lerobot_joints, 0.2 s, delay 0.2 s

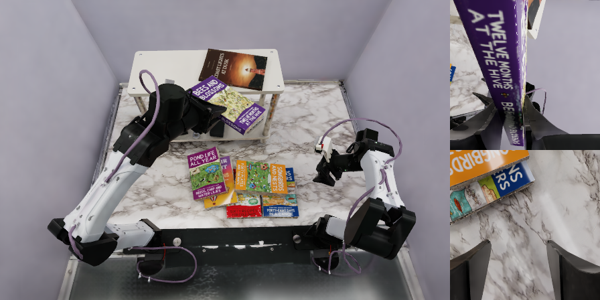R joints -24 71 53 -68 -42 -84, 216 -304 123, 30 59 -75, 89 -46 -1, 64. L joints -38 72 92 -42 -1 -85, 276 54 409, 74 -54 -39, 25 -32 91, 19. Camera -146 52 945, 49 -2 -87, -3 -100 0
{"right_j1.pos": -23.5, "right_j2.pos": 71.1, "right_j3.pos": 53.2, "right_j4.pos": -67.6, "right_j5.pos": -41.5, "right_j6.pos": -84.0, "right_grip.pos": 74, "left_j1.pos": -38.0, "left_j2.pos": 72.0, "left_j3.pos": 92.1, "left_j4.pos": -42.4, "left_j5.pos": -1.4, "left_j6.pos": -84.6, "left_grip.pos": 22}

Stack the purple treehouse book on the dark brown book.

{"right_j1.pos": -23.5, "right_j2.pos": 71.1, "right_j3.pos": 53.2, "right_j4.pos": -67.6, "right_j5.pos": -41.5, "right_j6.pos": -84.0, "right_grip.pos": 74, "left_j1.pos": -41.3, "left_j2.pos": 80.3, "left_j3.pos": 98.3, "left_j4.pos": -29.9, "left_j5.pos": -19.7, "left_j6.pos": -90.2, "left_grip.pos": 0}
